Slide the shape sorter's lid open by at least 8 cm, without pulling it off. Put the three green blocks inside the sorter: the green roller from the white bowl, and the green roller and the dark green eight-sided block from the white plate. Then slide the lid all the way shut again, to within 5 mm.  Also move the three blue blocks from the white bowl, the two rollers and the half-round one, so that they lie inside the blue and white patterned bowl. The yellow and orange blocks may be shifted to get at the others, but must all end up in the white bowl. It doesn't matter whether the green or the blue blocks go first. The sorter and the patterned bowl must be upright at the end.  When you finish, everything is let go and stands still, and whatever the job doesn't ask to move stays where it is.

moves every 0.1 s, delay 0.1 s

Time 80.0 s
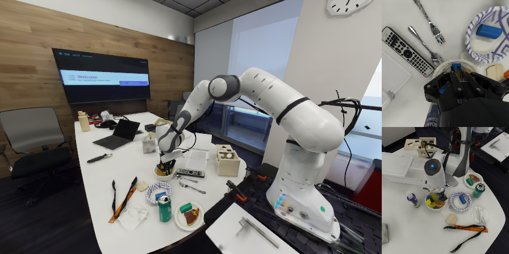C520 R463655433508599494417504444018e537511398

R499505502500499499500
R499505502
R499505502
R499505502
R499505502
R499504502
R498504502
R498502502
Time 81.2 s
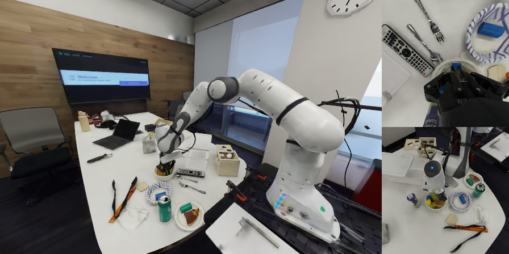C520 R463657434509599495418504443018e537513398

R495502500500500500521
R495502500500500500519
R494502499500501500511
R494502499
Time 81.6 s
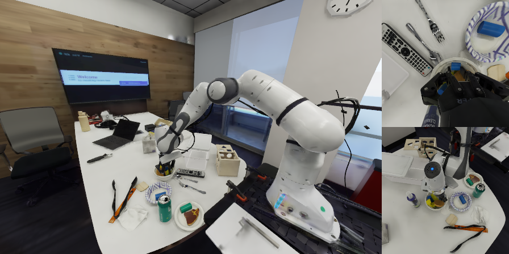C520 R462657434509599495418505443038e536514397

R497501500
R500500500
hold
R502499500
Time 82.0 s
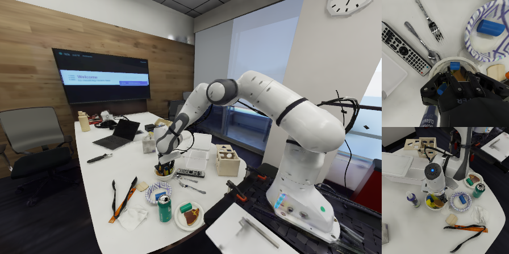C520 R461658434509599495418505443039e536515397

R501499499
R501499499
R501498498
R501498498
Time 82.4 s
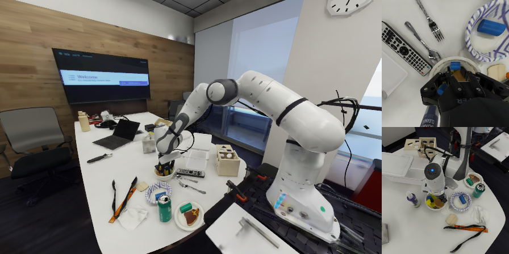C520 R461658434509599495418505443039e536515397

R501499498
R501499498
R501498498
R501499498
R501499498
R501499498
R501499498
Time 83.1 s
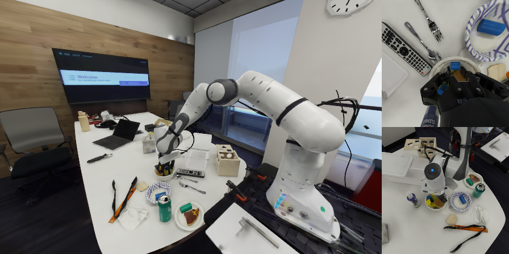C520 R461658434509599495418505444039e536515397

R500501498
R500504498
R499505499
R499508499
R499510499
